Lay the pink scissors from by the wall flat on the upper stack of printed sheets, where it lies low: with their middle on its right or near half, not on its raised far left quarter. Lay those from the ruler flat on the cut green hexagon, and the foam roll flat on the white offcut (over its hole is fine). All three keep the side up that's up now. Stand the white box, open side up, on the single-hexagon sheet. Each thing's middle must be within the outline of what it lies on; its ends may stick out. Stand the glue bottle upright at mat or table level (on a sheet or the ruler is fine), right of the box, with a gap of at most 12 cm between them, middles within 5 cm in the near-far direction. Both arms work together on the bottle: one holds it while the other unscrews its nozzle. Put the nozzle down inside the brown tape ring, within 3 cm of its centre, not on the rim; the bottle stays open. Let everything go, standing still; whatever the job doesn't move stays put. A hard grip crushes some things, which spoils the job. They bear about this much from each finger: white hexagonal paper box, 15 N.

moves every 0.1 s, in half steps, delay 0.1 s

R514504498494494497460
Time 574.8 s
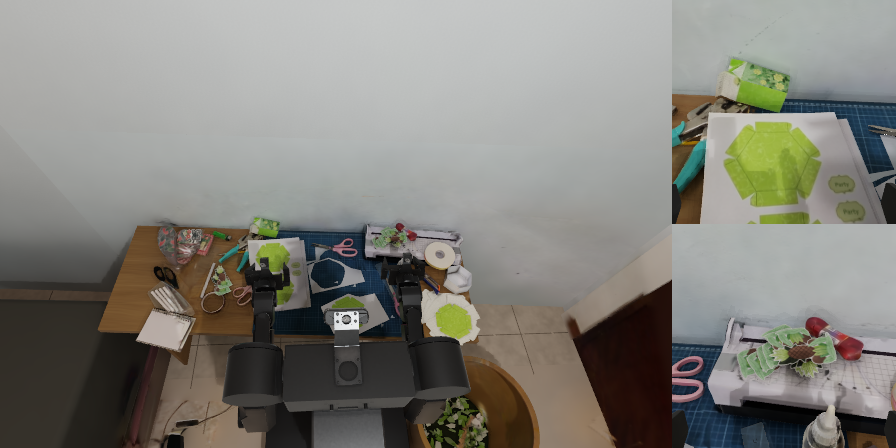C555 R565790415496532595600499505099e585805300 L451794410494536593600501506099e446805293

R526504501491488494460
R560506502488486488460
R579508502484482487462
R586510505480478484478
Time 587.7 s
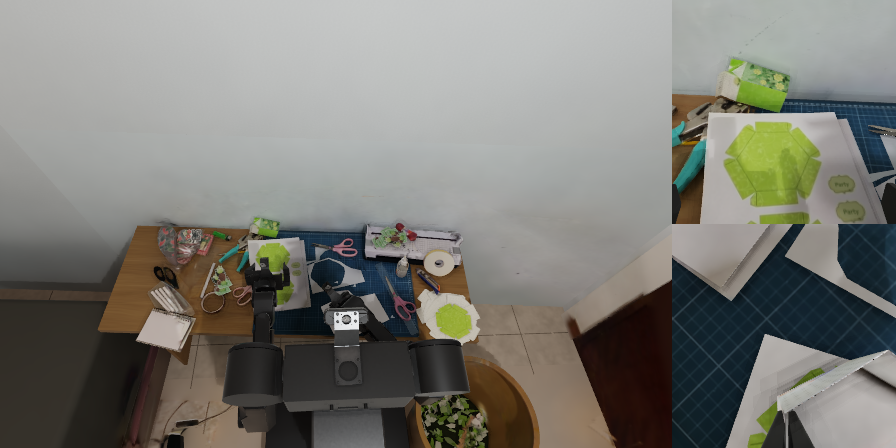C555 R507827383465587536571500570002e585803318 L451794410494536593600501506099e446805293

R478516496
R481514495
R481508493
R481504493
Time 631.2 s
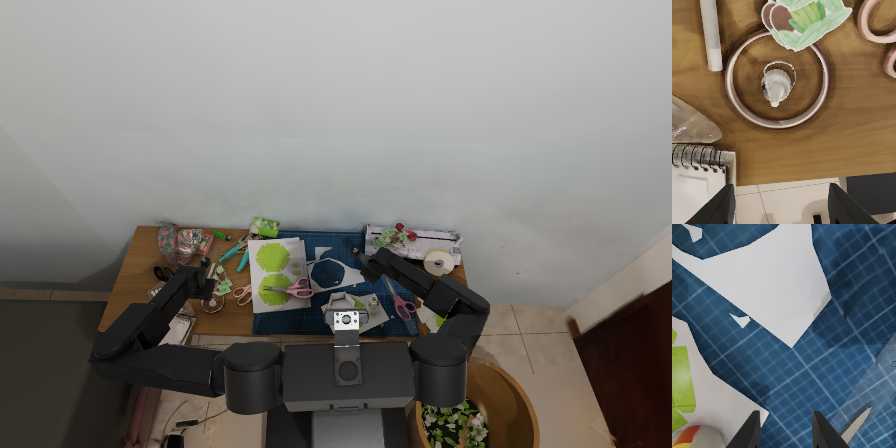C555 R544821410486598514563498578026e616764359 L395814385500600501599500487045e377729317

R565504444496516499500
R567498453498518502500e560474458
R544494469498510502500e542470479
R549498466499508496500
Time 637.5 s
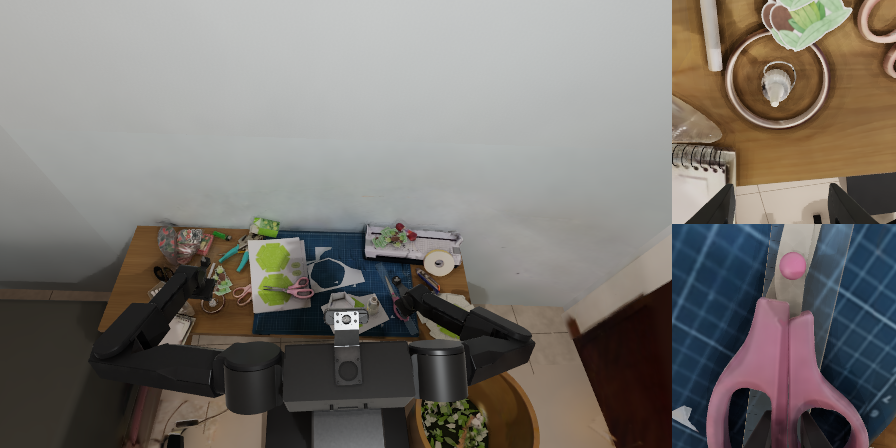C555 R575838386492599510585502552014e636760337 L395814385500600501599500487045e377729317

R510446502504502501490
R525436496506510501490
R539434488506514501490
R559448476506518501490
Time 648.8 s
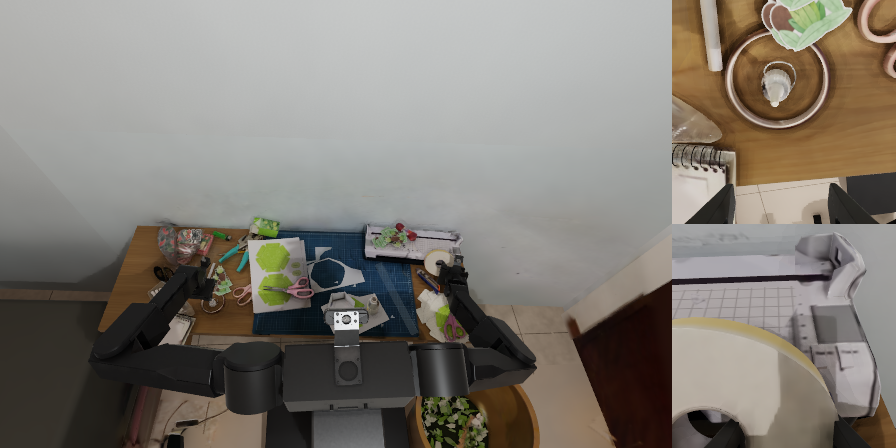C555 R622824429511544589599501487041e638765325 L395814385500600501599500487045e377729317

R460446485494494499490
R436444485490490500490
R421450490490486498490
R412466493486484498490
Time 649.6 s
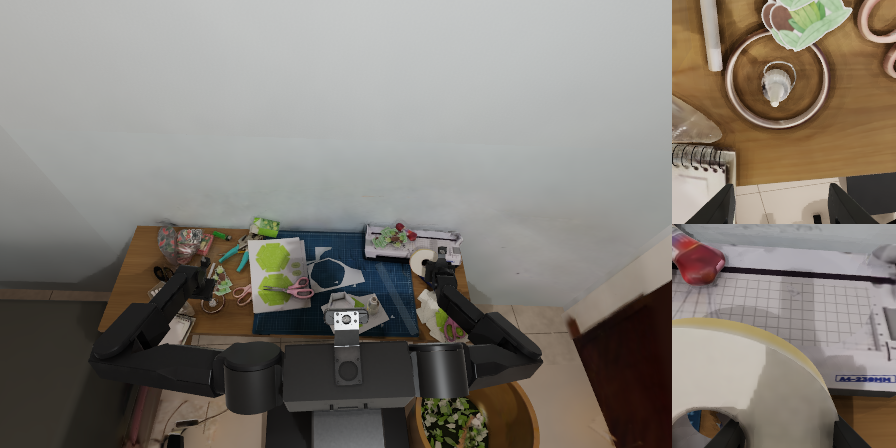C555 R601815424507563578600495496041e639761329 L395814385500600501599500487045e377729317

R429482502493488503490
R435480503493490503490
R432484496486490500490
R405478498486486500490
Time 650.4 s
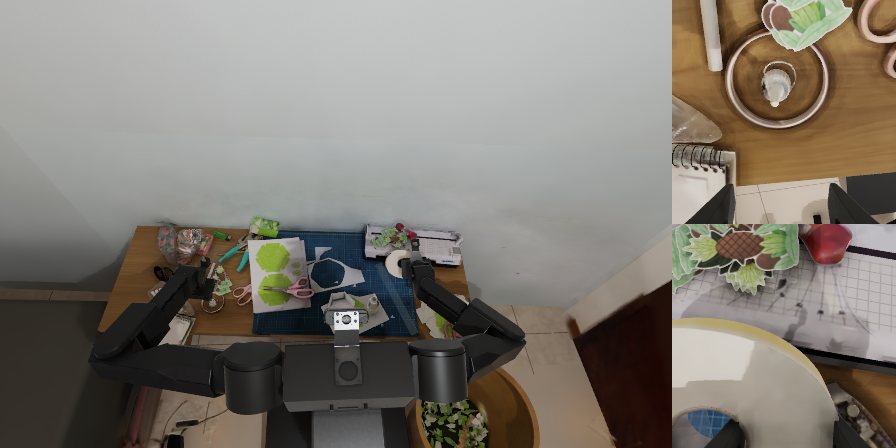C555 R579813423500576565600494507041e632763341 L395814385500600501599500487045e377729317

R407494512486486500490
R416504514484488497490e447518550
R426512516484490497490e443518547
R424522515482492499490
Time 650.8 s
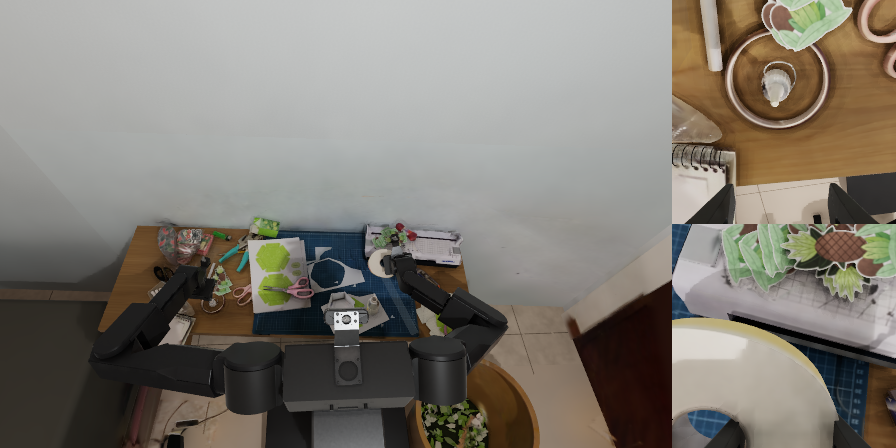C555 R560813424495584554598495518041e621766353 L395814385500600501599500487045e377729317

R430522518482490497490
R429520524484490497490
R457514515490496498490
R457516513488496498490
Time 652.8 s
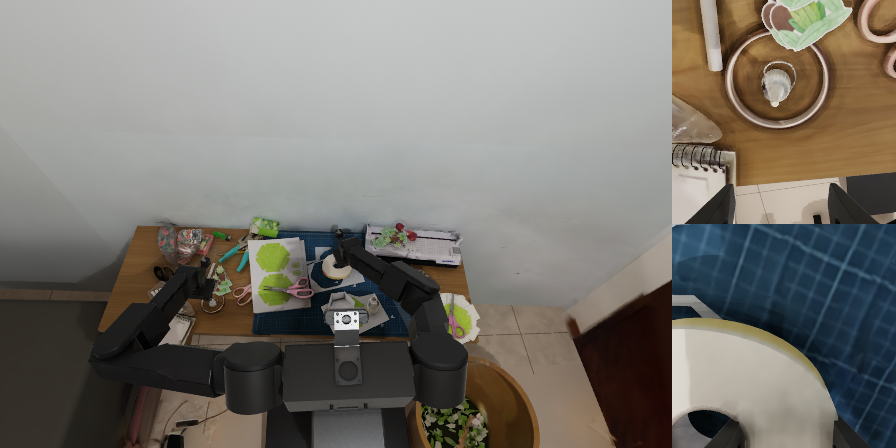C555 R519834433493598516593500538040e579767376 L395814385500600501599500487045e377729317

R492512499
R496514497
R494516497
R493516495
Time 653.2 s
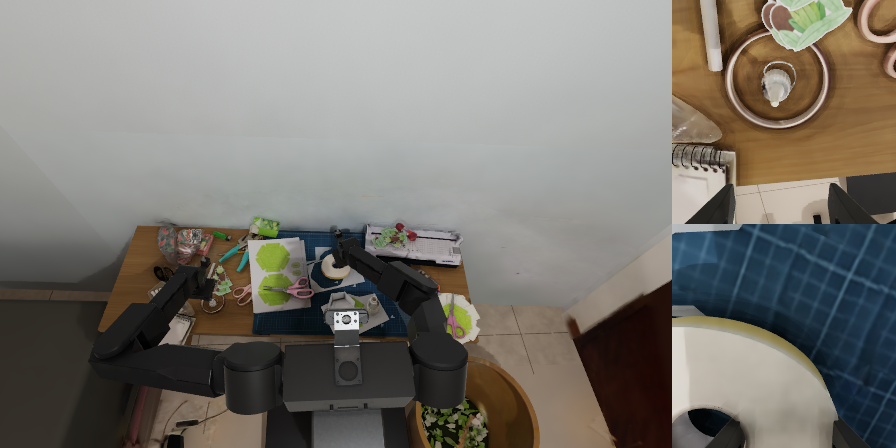C555 R519836434493598517593500538040e578767376 L395814385500600501599500487045e377729317

R493512495
R493508493
R495508491
R495506491
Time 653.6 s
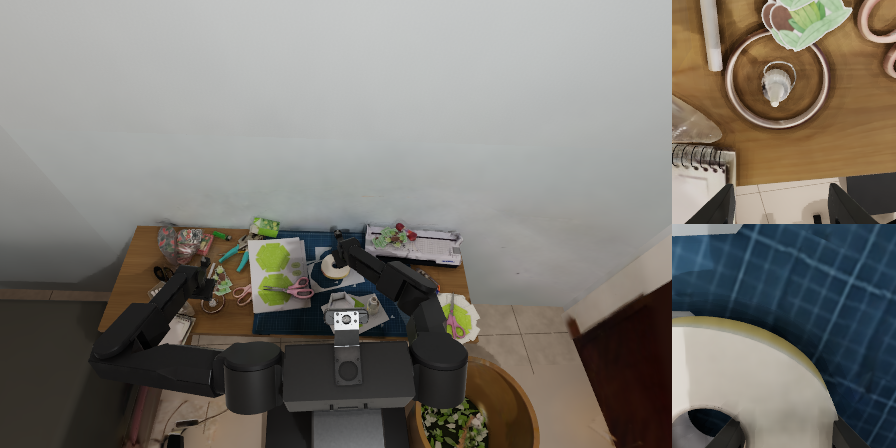C555 R519836434493598517593500538040e577767376 L395814385500600501599500487045e377729317

R493506491
R493506491
R493506493
R495502495
R496502497
hold
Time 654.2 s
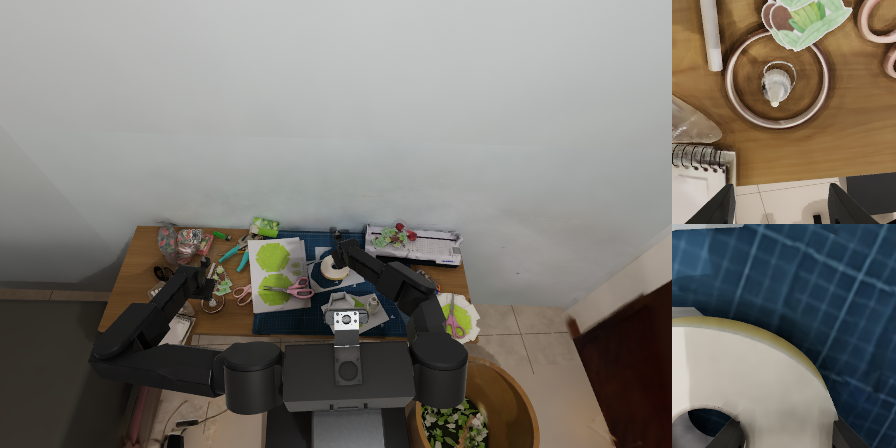C555 R518837433493598517592500538040e577767376 L395814385500600501599500487045e377729317

hold
R498502498498500502525
R500502498498500500525
R502502500500500500523
R504500503500500500505
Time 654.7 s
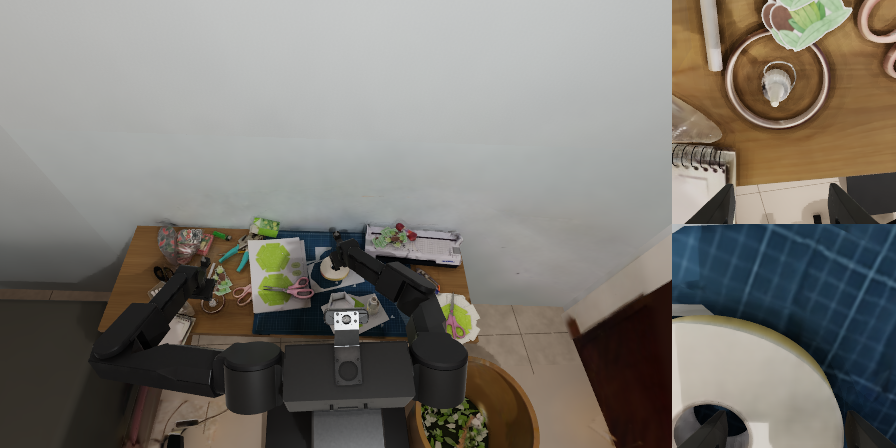C555 R517837432492598516592501539061e576767376 L395814385500600501599500487045e377729317

R506500503
R506500503
R505498505
R505492505
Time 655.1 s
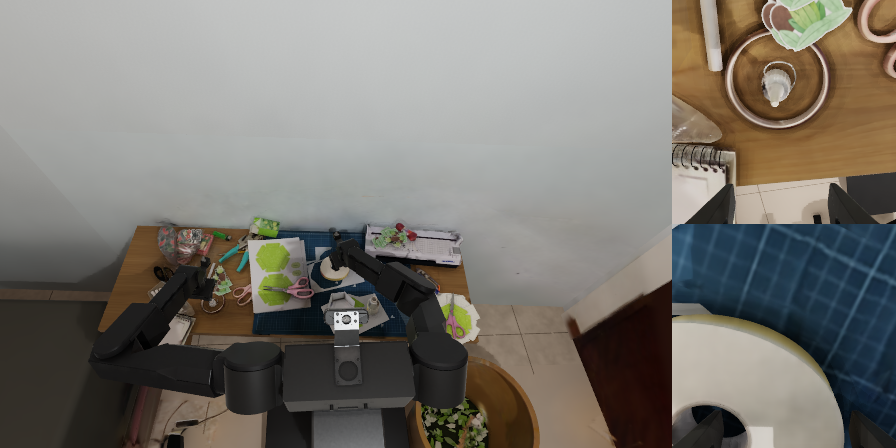C555 R518837432493599515592501539063e576768376 L395814385500600501599500487045e377729317

R507486507
R508476510
R505468509
R502454511
R504444513
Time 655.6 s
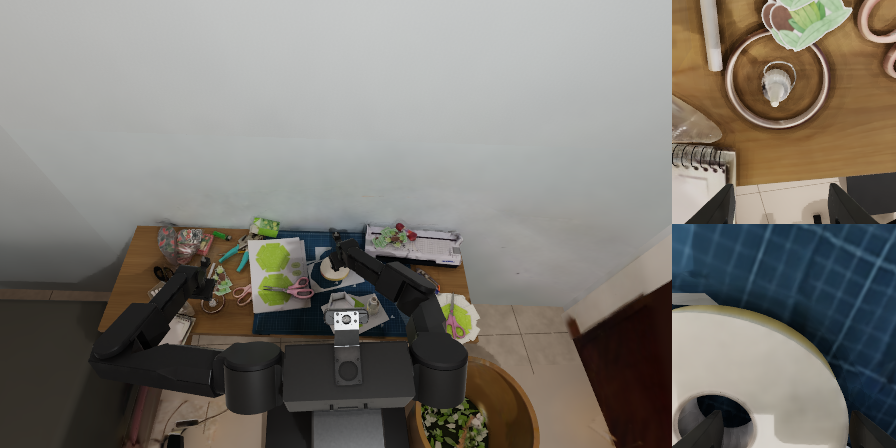C555 R517835431493599513592501539063e577767376 L395814385500600501599500487045e377729317

R509430508
R510420502
R521414494506498501500
R529410487508498501500
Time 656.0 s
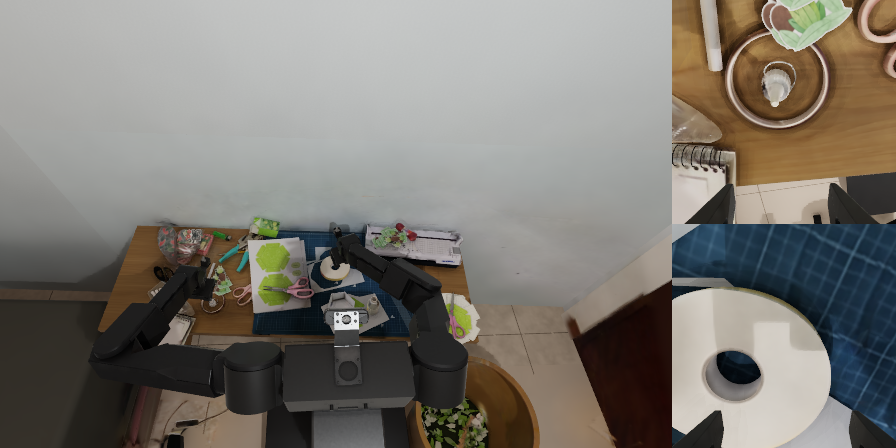C555 R519824429494599512593501538063e582764377 L395814385500600501599500487045e377729317

R531424487508498503500
R524438488506498503500e551454511
R513460496e530460513
R513470508509494497500
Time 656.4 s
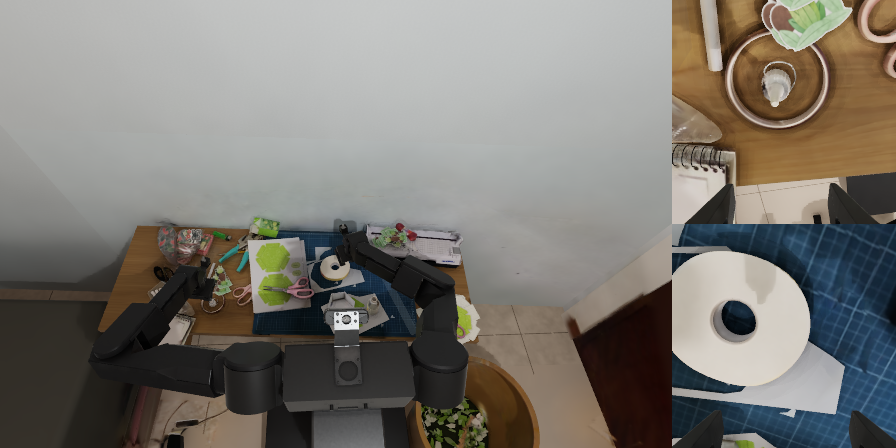C555 R523814426493599513593501538063e590760377 L395814385500600501599500487045e377729317

R505488505
R508494501
R510496502
R510496502
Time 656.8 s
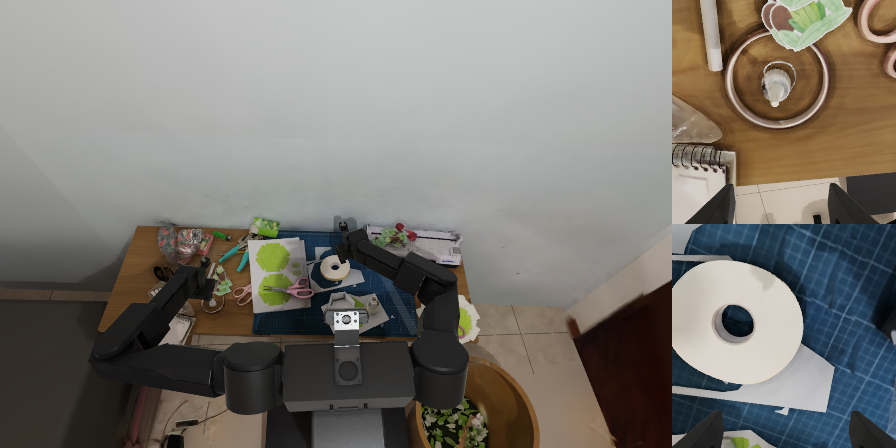C555 R523812427493599515592501538063e591757378 L395814385500600501599500487045e377729317

R508496501
R502496500
hold
hold
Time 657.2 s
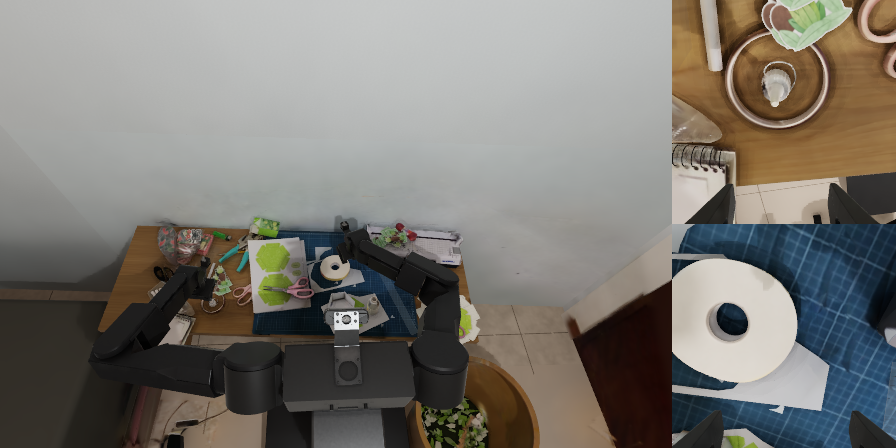C555 R524812427493599515592501539063e592757378 L395814385500600501599500487045e377729317

hold
hold
hold
hold
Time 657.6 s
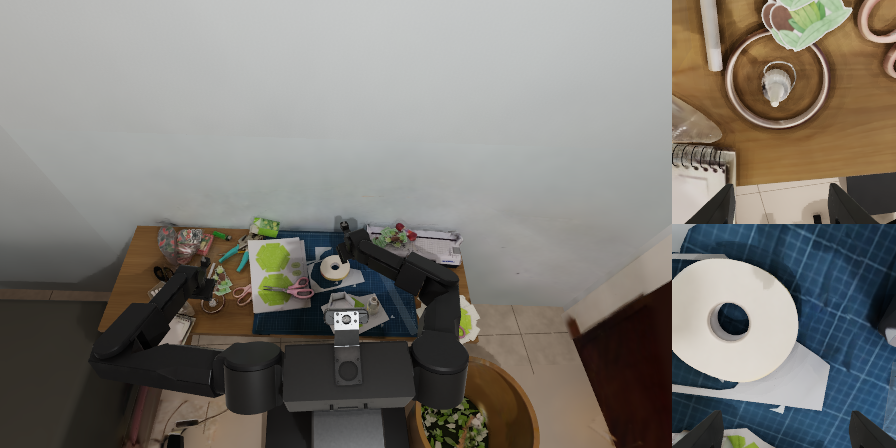C555 R524812427492599515592501539063e592757378 L395814385500600501599500487045e377729317

hold
hold
hold
hold
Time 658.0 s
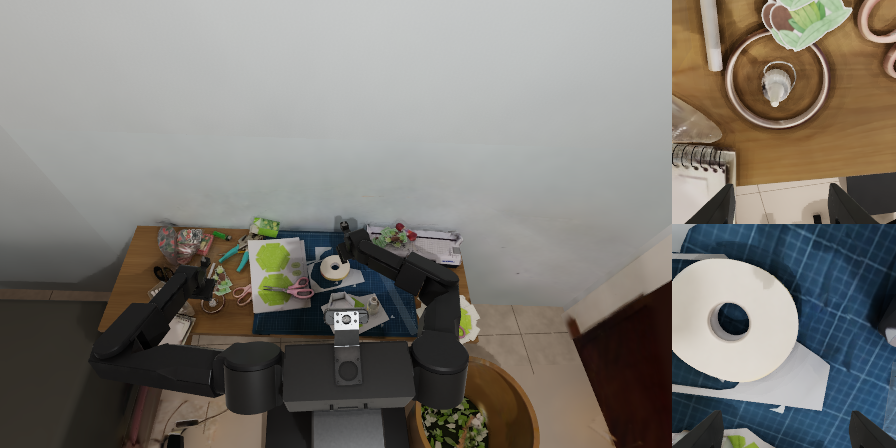C555 R524812427492599515592501539063e592757378 L395814385500600501599500487045e377729317

hold
hold
hold
hold
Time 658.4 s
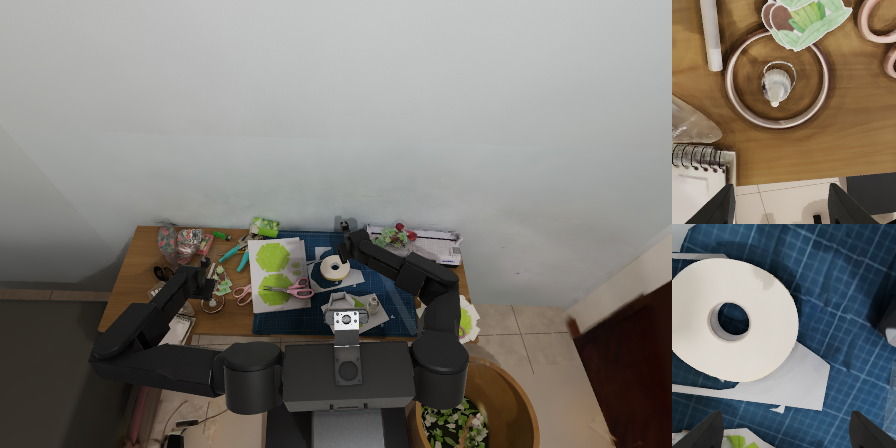C555 R524812427493599515592501539063e592757378 L395814385500600501599500487045e377729317

done
